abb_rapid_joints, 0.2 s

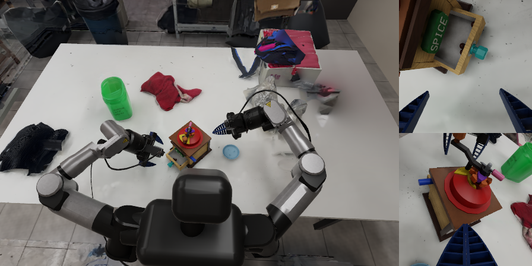R joints -92 -68 71 -70 30 -72 -15, 456 -76 177, -2 83 -56, 85 31 42, 0. L joints -59 91 -38 -115 -72 -70 -22, 377 202 89, 20 -42 -89, -91 25 -32, 101. Camera -130 -32 1051, 55 3 -83, 5 -100 0
T_ROB_R: MoveAbsJ [-91.8,-68.5,71.0,-70.3,30.5,-71.8,-14.5], vmax, fine, tool0;
T_ROB_R: g_MoveTo 0.0;
T_ROB_L: MoveAbsJ [-59.3,90.6,-38.1,-114.5,-71.7,-69.5,-21.9], vmax, fine, tool0;
T_ROB_L: g_MoveTo 100.8;

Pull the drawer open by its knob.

T_ROB_L: MoveAbsJ [-61.6,89.8,-39.2,-114.7,-73.7,-71.5,-30.6], vmax, fine, tool0;
T_ROB_L: g_MoveTo 102.2;
